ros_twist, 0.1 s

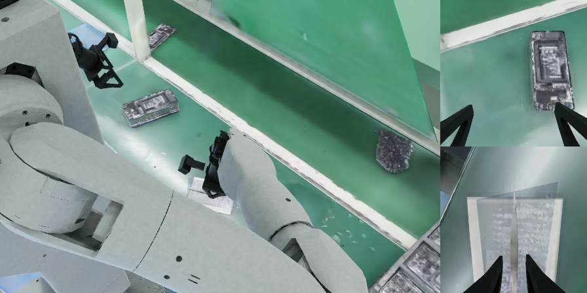R 367 -126 22, -11 18 -98, 86 52 0, 24. L 409 330 130, 58 -21 -79, -33 -94 0, 89. Camera -64 -564 997, 45 43 -78, 69 -72 0

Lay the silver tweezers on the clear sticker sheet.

right_twist: {linear: {x: 0.003, y: 0.000, z: 0.053}, angular: {x: 0.00, y: 0.00, z: 0.00}}
right_gripper: {position: 0.025}
left_twist: {linear: {x: 0.000, y: 0.000, z: 0.000}, angular: {x: 0.00, y: 0.00, z: 0.00}}
left_gripper: {position: 0.090}
